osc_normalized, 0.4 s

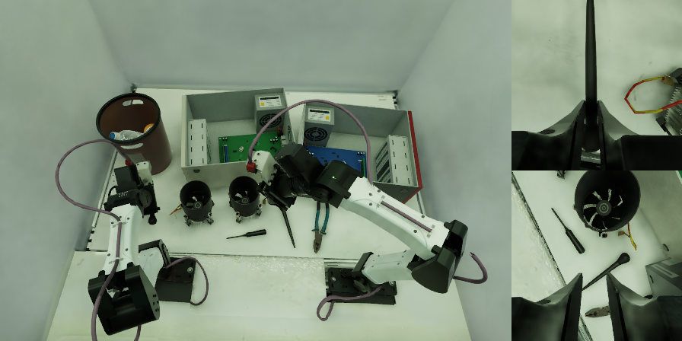R 170 -16 232, 22 59 -77, 94 -34 0, 25. L 179 367 71, 46 13 -88, 27 -96 -1, 12. Camera -170 11 990, 48 3 -88, 6 -100 0

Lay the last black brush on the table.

[0.000, 0.000, 0.000, 0.000, 0.000, 0.000, 0.41, -0.002, -0.001, -0.112, 0.004, 0.000, 0.003, 1.00]
